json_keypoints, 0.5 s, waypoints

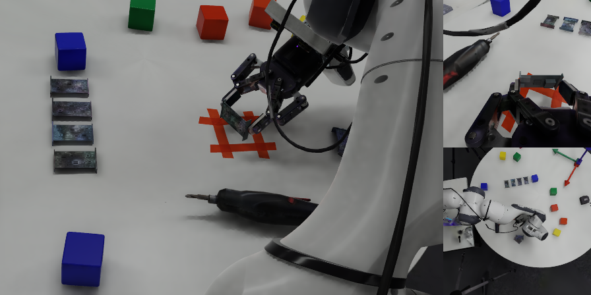R 556 -91 45, -41 72 -57, 88 46 -5, 63. Camera -121 205 701, 65 -27 -71, -19 -96 20
{"arm": {"points": [604.4, -176.6, 112.5, 518.8, -109.9, 46.6, 592.3, -71.2, 42.7]}}

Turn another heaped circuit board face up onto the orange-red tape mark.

{"arm": {"points": [607.0, -169.3, 102.6, 539.1, -92.4, 36.8, 577.4, -72.2, 35.1]}}
